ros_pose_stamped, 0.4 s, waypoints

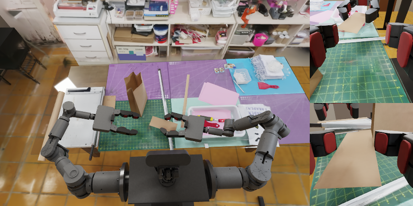R 419 -15 151, 30 94 -18, 95 -31 -4, 54. L 403 181 185, -9 -95 -30, -99 11 -4, 106. Camera -90 37 1325, 50 1 -86, -3 -100 -2
right_pose: {position: {x: 0.4193, y: -0.0154, z: 0.1510}, orientation: {x: -0.629, y: -0.442, z: -0.510, w: 0.386}}
right_gripper: {position: 0.0540}
left_pose: {position: {x: 0.4027, y: 0.1809, z: 0.1849}, orientation: {x: 0.532, y: -0.608, z: 0.404, w: 0.429}}
left_gripper: {position: 0.1060}

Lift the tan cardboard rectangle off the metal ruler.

right_pose: {position: {x: 0.3865, y: -0.0044, z: 0.1564}, orientation: {x: -0.580, y: -0.498, z: -0.471, w: 0.440}}
right_gripper: {position: 0.0433}
left_pose: {position: {x: 0.4028, y: 0.1810, z: 0.1848}, orientation: {x: 0.531, y: -0.608, z: 0.405, w: 0.429}}
